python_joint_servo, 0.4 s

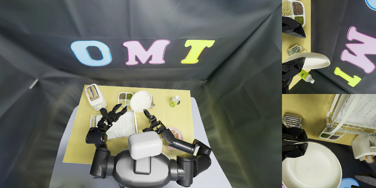R joints -24 -47 69 -129 50 38 18, 444 3 171, 75 55 -37, 35 15 92, 3. L joints 7 0 25 -153 27 79 -28, 438 176 289, 82 -50 -27, -39 -84 37, 55. Camera 46 9 1357, 43 3 -90, 6 -100 0
right.servo_j([-0.419, -0.816, 1.208, -2.246, 0.874, 0.655, 0.313])
right.gripper.move(0.003)
left.servo_j([0.126, -0.001, 0.431, -2.668, 0.475, 1.378, -0.485])
left.gripper.move(0.055)

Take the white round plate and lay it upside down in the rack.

right.servo_j([-0.505, -0.683, 1.194, -2.075, 0.848, 0.583, 0.259])
right.gripper.move(0.000)
left.servo_j([0.223, -0.003, 0.440, -2.647, 0.724, 1.258, -0.237])
